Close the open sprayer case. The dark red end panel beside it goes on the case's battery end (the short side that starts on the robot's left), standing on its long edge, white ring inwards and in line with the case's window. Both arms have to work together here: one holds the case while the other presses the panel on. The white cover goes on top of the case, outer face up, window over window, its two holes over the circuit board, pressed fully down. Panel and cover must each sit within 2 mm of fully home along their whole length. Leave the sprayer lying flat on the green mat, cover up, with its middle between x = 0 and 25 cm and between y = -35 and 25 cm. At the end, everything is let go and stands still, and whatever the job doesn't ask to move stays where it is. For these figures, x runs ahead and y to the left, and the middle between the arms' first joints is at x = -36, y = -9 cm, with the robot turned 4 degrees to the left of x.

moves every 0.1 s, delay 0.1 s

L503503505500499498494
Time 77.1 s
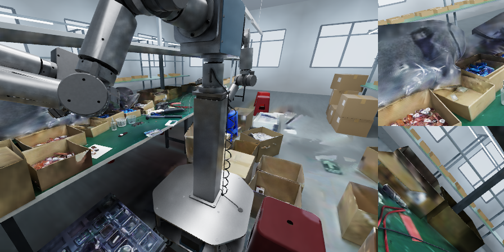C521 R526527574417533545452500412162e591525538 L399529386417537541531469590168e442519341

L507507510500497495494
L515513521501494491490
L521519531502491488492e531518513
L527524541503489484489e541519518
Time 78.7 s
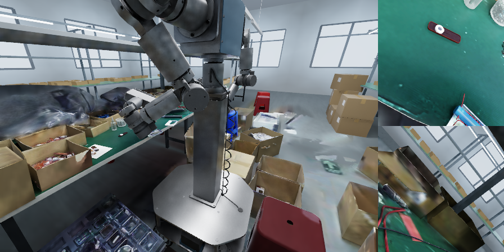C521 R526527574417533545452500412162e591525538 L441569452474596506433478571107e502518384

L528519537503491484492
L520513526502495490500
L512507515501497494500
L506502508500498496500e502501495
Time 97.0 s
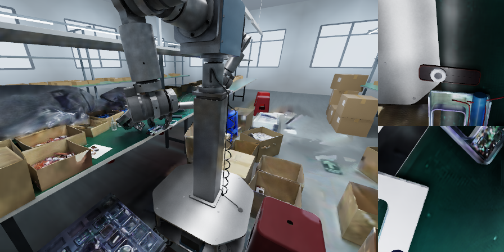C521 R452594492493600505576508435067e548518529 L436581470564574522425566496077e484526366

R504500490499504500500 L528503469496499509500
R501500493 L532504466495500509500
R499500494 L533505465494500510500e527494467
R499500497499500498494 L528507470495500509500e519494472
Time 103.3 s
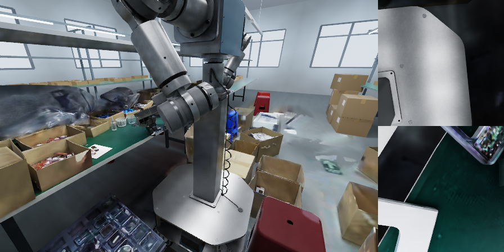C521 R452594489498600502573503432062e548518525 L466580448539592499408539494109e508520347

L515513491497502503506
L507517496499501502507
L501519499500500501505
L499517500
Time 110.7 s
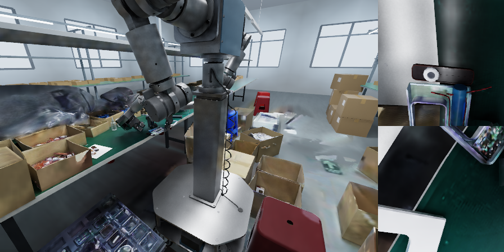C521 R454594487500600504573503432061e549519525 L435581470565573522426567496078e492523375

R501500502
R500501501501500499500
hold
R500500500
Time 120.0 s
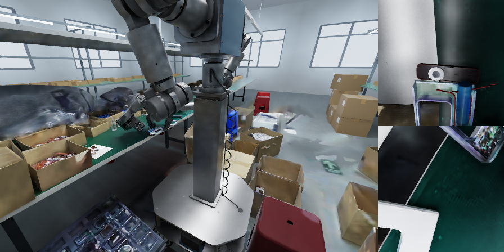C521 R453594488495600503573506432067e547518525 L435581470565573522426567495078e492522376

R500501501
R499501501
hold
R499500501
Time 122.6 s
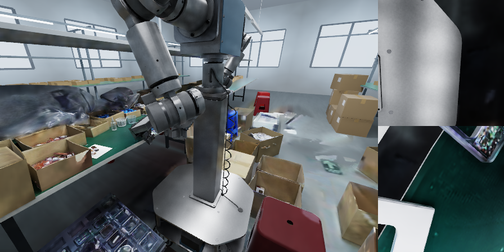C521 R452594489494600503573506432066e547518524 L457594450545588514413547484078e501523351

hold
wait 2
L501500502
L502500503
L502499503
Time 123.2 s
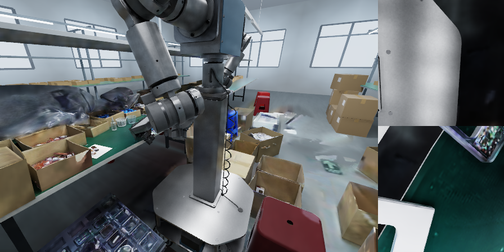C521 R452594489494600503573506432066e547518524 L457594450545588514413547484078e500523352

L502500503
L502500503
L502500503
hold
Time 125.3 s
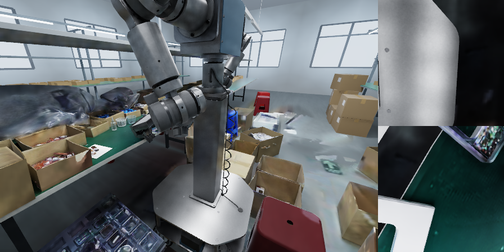C521 R452594489494600503573506432066e547518524 L457592452544589514413546484077e502523353

hold
hold
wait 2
L500499501
L500498501
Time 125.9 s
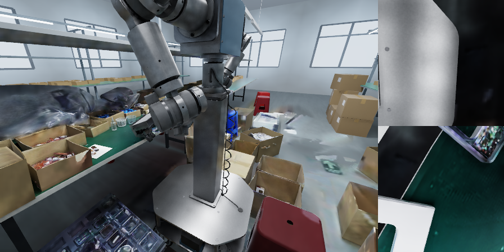C521 R452594489494600503573506432066e547518524 L457591452544589514413546484077e502523353

L500498501
L500497502
L500497502
L500498502
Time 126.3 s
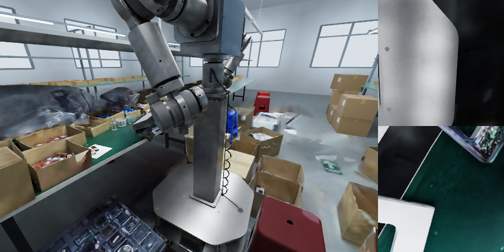C521 R452594489494600503573506432066e547518524 L457590453544589514413546484077e503523354

hold
hold
hold
hold
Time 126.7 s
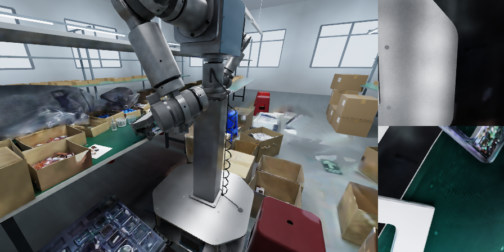C521 R452594489494600503573506432066e547518524 L457590453544589514413546484077e503522354

L500499501
L500499502
L500499503
L499498503
L500499501
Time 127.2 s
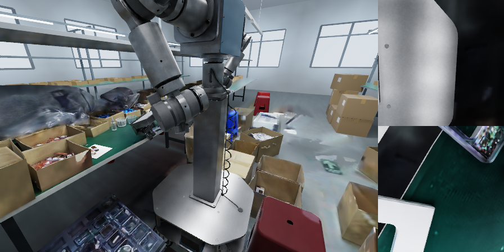C521 R452594489494600503573506432066e547518524 L458589454544589514413546484077e503522355

L500500500
hold
hold
hold
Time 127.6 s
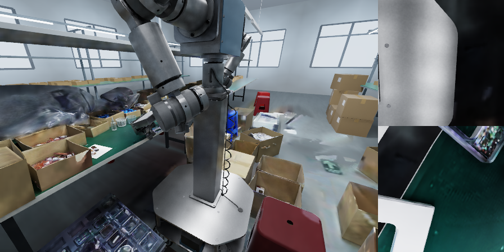C521 R452594489494600503573506432066e547518524 L458589454544589514413546484077e503522355

L500500501
L499499503
L499499503
L499500502
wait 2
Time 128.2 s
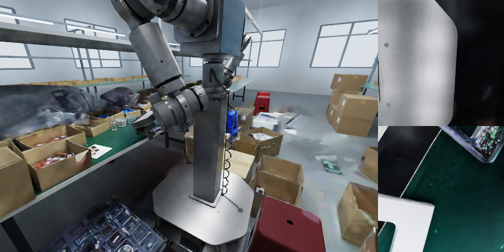C521 R452594489494600503573507432066e547518524 L457589455544589514413546484077e503522356

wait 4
L500500501
L500500502
L499500502
L499500502
L500499502
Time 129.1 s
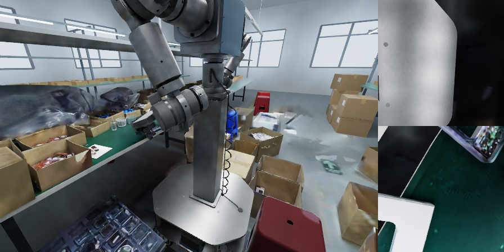C521 R452594489494600503573507432066e547518524 L457589456544589514413546484077e503522357

L500500502
hold
hold
hold
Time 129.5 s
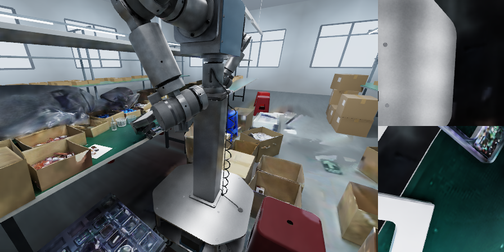C521 R452594490494600504573507431066e547518524 L457589456544589514413546483077e503522357

hold
L499500499
L498499497
L497500498499500501500
L496500500498500501500
L496499502497500501500
L496499503496500502500
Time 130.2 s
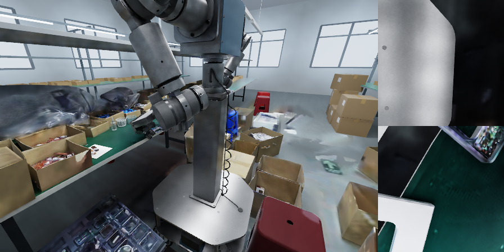C521 R452594489494600503573507431066e547518524 L456589456543589512412545483077e503522358

L495500504496500502500
L494500504497500501500
L497499504
L499499504
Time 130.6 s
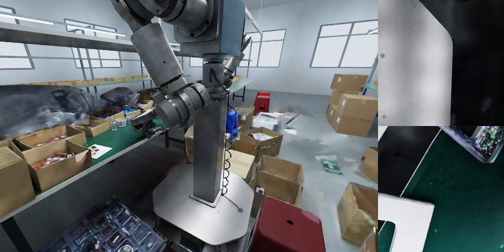C521 R452594489494600504573507431066e547518524 L454589457541591507411542481075e504521362

L500500504
L501500504
L501500503
L501500503
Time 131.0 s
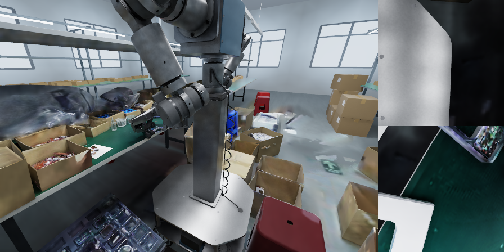C521 R452594490494600504572507431066e547518524 L453589458541591507411542480075e504521363

hold
hold
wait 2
L499499498
L498499495
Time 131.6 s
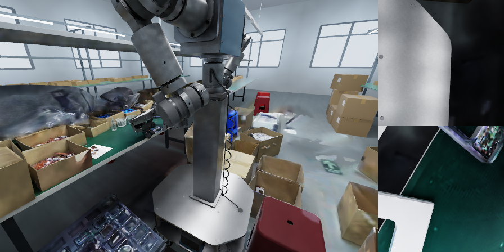C521 R452594490494600504572507431066e547518524 L453589458541591506411541480075e504521364

L494496497501500498500
L489493500502500497500
L480490511506501492500
L472489519509502488500
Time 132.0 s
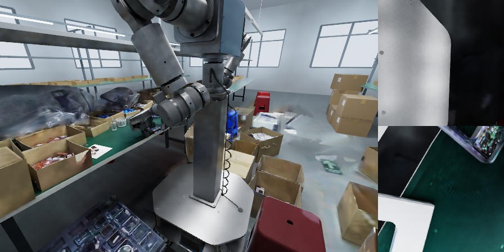C521 R452594489494600503573507431066e547518524 L450586459545589509413546483075e504521365

L466489523510501487500
L466490525510501486500
L475490520508500490500
L484493512506498492500e488494523
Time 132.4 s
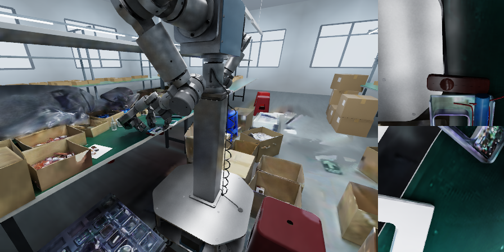C521 R452594489494600503573506432066e547518524 L437581470561577520422563495077e503516384

L492501501500501497500
L496504497
hold
hold
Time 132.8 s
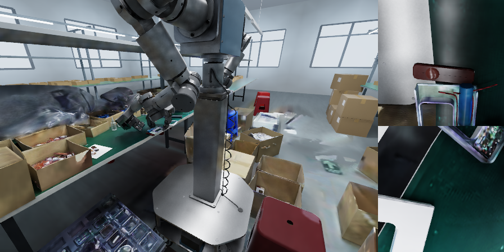C521 R452594489494600503573506432066e547518524 L434581471565573522426567496077e501515389

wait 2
L505500495499499501500
L510500490499499503500
L521502480497499506500
L529503472495498508500
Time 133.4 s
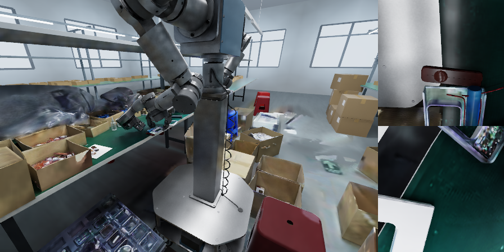C521 R452594489494600503573506432066e547518524 L437580468561576522423564494077e504516383

L535503469495498509500
L536504468495499510500
L533507471495499509500
L530508475496499507500
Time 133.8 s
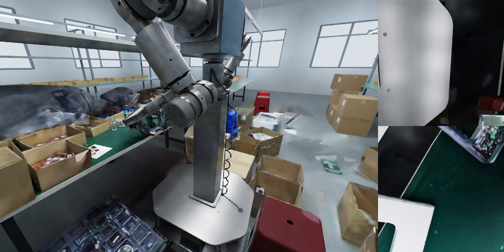C521 R452594489494600503573506432066e547518524 L450582455550585518416552486077e509520360

L520515485497500504500
L509523493
L503521499
L500518503
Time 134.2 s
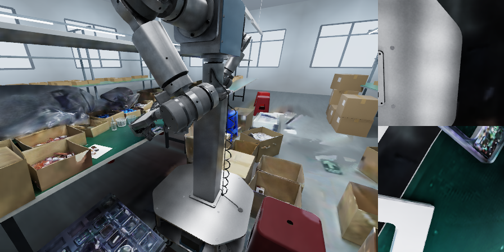C521 R452594489494600503573506432066e547518524 L458589449545588516414548483077e508520352

L501511506
L502504507
L503501507
L503500506
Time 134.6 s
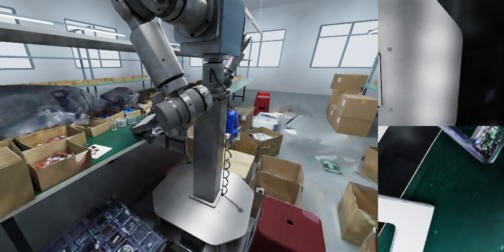C521 R452594489494600503573506432066e547518524 L458593451545588515413547483077e505522354

L502500504
L501500503
hold
hold
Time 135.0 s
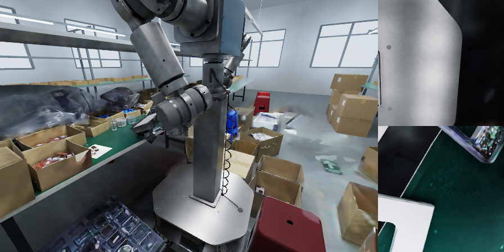C521 R452594489494600503573507432066e547518524 L458593452545588515413547483077e505522355

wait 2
L500499500
L500497500
L501496500
L500495500
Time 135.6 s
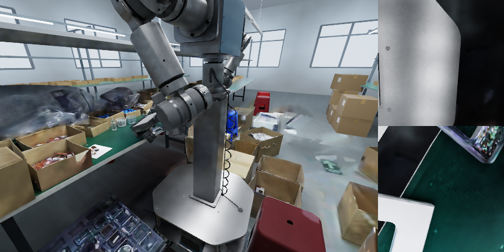C521 R452594489494600503573507432066e547518524 L458593452544589515413546483077e505522355

L500496500
L500496501
L500496501
L499496501
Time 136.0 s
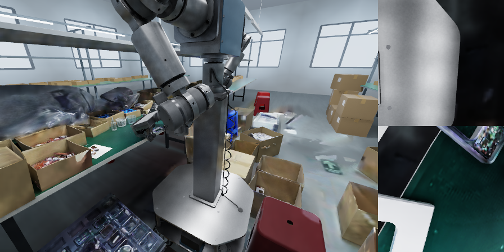C521 R452594489494600503573507432066e547518524 L458591453544589515413546483077e507521356

L498496502
L498497502
L497498502
L496500503
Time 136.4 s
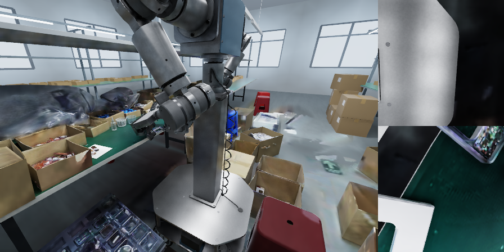C521 R452594489494600503573506432066e547518524 L458589454545588515413547483077e507521356

L496500503
L497500503
L499500503
L499500503
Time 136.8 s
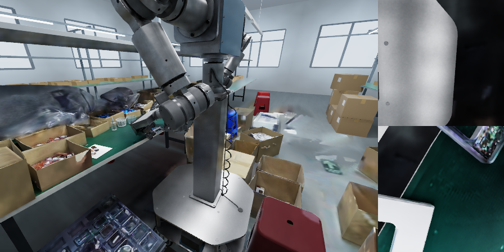C521 R452594489494600503573506432066e547518524 L457589455545588515413547483077e507521358

hold
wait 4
L501500501
hold
L501500501
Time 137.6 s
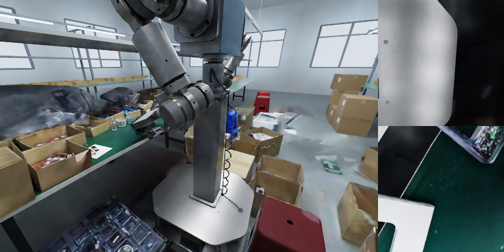C521 R452594489494600503573506432066e547518524 L457589456545588515413547483077e507521358

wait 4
L501500501
L501501502
hold
L501500502
hold
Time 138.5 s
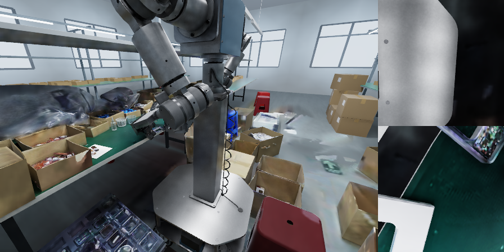C521 R452594489494600503573506432066e547518524 L457590456545588515413547483077e507521359

hold
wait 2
L499498499
L498497497
L495494497
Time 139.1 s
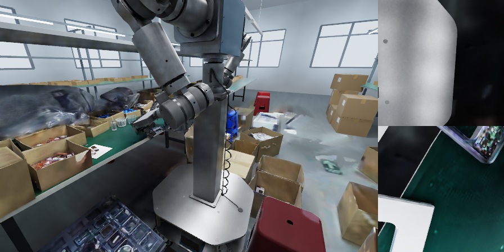C521 R452594489494600503573506432066e547518524 L457589457545588515413547483077e507521359

L492491499
L483491507502501496500
L477491514504502493500
L471490519505502492500
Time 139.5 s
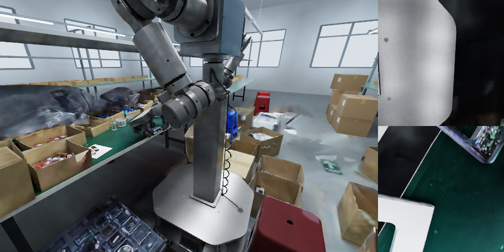C521 R452594489494600503573506432066e547518524 L453586458549586515415551486077e507520362

L467490523506502490500
L469491524506502490500
L468492520505500491500
L479493515503500494500
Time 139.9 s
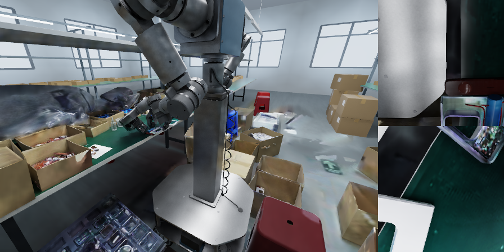C521 R452594489494600503573506432066e547518524 L439582468561577520422563494077e504518379

L488495510502500496500
L495498505
hold
hold
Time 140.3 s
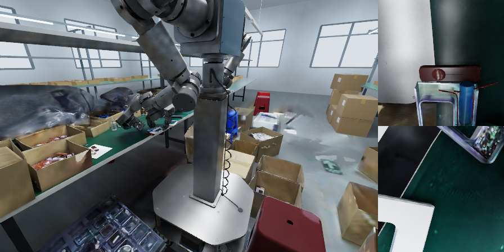C521 R452594489494600503573506432066e547518524 L435580471565573522426567495077e501514389

hold
R499500502
R498500504
R497500504
R496500504
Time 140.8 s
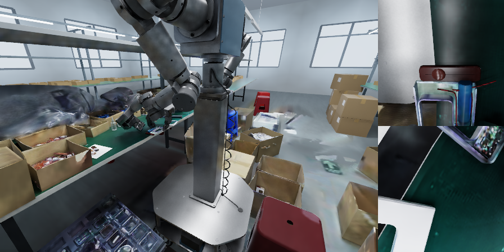C521 R452594489494600502573506432066e547518525 L435580471565573522426567495077e501514389

R498500503
hold
hold
hold
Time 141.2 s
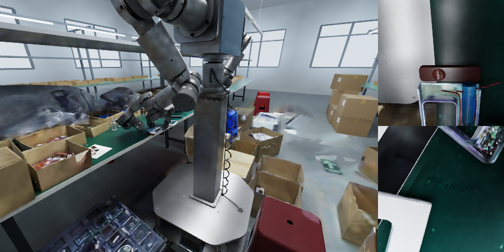C521 R451594490494600502573506432066e547517525 L435580471565573522426567495077e501514389

R499500501
R498500502
R498500503
R498500503
R499500502
hold
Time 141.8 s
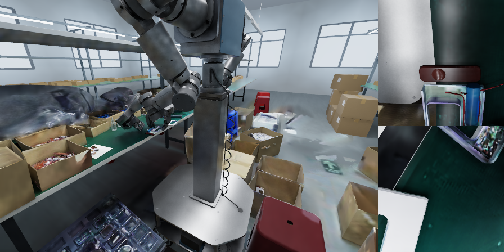C521 R450594491494600503573506432066e546517525 L435580471565573522426567495077e501514389

hold
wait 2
L504500496500500501500
L508500492499499503500
L518502484497498505500
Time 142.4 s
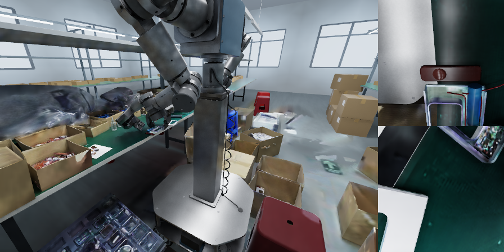C521 R450594491494600503573506432066e546517525 L435580471564574522425566495077e502515386

L526503476496498507500
L532503473495498509500
L533504472495498509500
L531506472495498509500
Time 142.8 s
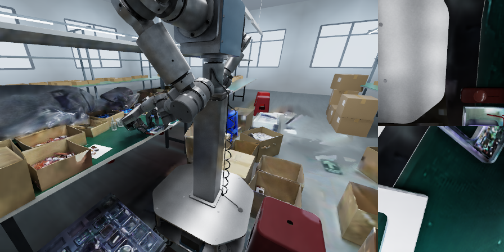C521 R450594491494600503573506432066e546517525 L446581460554582520419557487077e509519369

L528507474496498508500
L521512483497499505500
L513518490497500503500
L504520496
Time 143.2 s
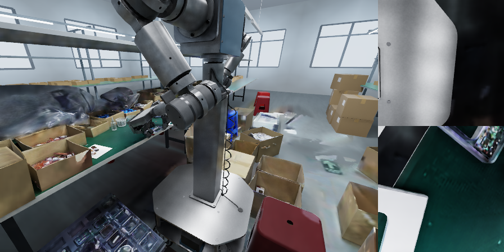C521 R450594491494600503573506432066e546517525 L456585451545588517414548482077e510519355

L500520501
L498514504
L498509507
L500504507
